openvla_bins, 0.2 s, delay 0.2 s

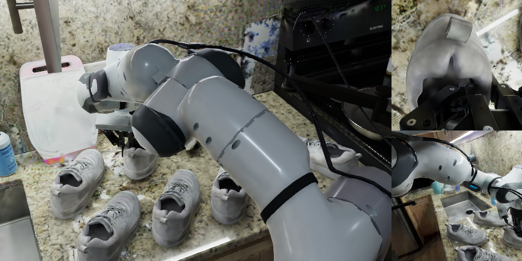R -205 66 1373, -5 82 57, -99 -10 5, 19. Camera 883, 0 -82 -57

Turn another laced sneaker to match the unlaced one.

129 129 127 128 128 128 130
